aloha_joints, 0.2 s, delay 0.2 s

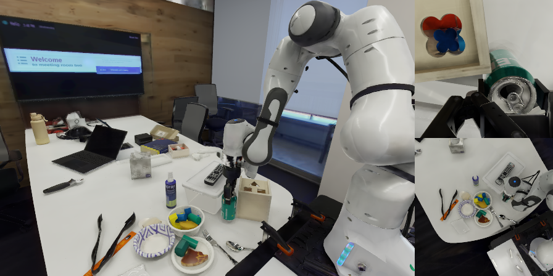R joints -25 33 16 -140 -46 167 4, 445 -2 113, -1 -1 -100, -49 87 0, 62. Camera -34 567 641, 71 -63 -33, -66 -75 3
[-0.429, 0.570, 0.278, -2.441, -0.804, 2.919, 0.069, 0.71]

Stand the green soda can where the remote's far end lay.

[-0.393, 0.610, 0.235, -2.416, -0.835, 2.954, 0.091, 0.26]
